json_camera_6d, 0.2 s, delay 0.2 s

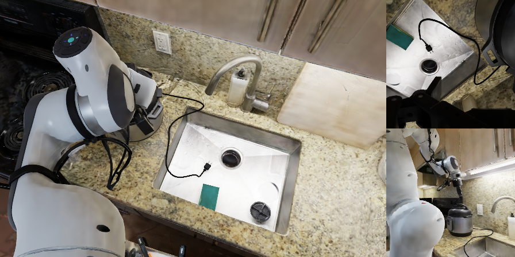R -141 -43 728, 15 28 95, -45 -84 32, 85. Camera 1114, 0 -45 -89
{"arm": {"position": [-0.141, -0.043, 0.728], "rotation": [-0.882, 0.471, 0.001, -0.445, -0.836, 0.321], "gripper": 0.085}}

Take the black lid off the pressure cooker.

{"arm": {"position": [-0.230, -0.141, 0.769], "rotation": [-0.927, 0.231, 0.296, -0.136, -0.941, 0.310], "gripper": 0.085}}
